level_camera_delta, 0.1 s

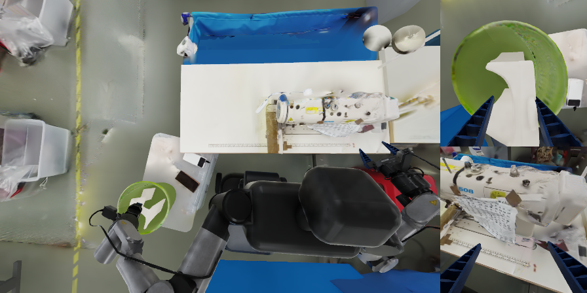R 646 876 45, -24 59 77, 95 -1 31, 101. L -434 875 -252, -26 96 6, 35 4 93, 58. Camera 1113, -5 100 6, 100 5 0

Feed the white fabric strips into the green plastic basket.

L511545498499501495460
